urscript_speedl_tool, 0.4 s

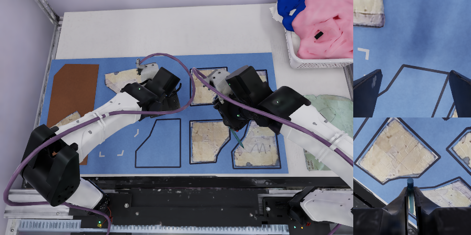R 99 706 237, -40 87 29, 71 10 70, 6. L -112 782 308, -9 88 46, 97 -1 23, 88. Camera 849, -6 94 33, 100 7 0

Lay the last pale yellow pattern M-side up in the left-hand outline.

speedl(in_tool([0.017, 0.014, 0.044, -0.11, -0.26, 0.38]), a=5) # right
rq_move(254) # right
speedl(in_tool([0.044, -0.120, 0.067, 0.06, 0.30, -0.04]), a=5) # left
rq_move(0) # left
